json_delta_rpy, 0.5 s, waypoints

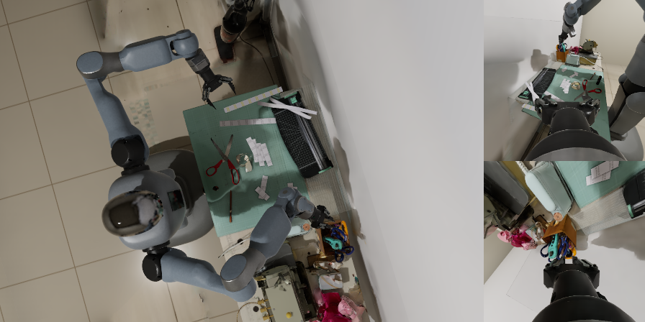R 657 -272 219, 52 -53 -67, 59 79 -17, 21. L 382 326 194, 28 -77 -58, -94 -35 0, 100. Camera 394 23 1987, -1 3 -100, 96 -28 -2

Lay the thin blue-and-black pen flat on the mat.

{"right": {"position": {"x": 22.8, "y": -23.0, "z": -40.5}, "rotation": {"roll": -2.8, "pitch": -1.6, "yaw": 2.5}, "grip": 0.21}, "left": {"position": {"x": -0.2, "y": 0.1, "z": -0.3}, "grip": 0.98}}
